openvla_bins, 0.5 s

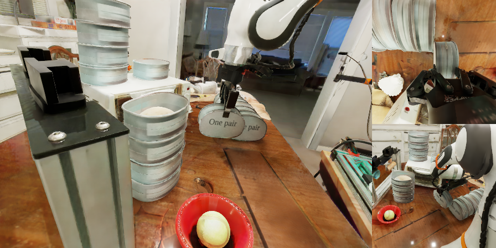R 137 -45 647, -11 89 44, 3 45 -89, 56. Camera 363, 10 -89 -44

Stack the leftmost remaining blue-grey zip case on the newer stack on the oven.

128 124 127 128 127 129 47
